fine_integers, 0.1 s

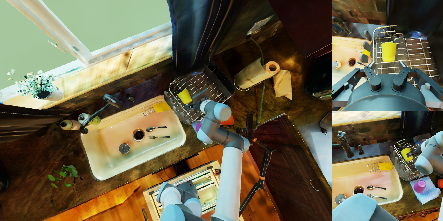R 558 -261 169, 43 13 -89, 16 -99 -6, 74. Camera 462 -41 1032, 13 -5 -99, -40 -92 0
55796,-26137,16929,-29568,-2143,-6844,7408

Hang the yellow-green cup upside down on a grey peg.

55849,-26255,16449,-29602,-2023,-6779,7412
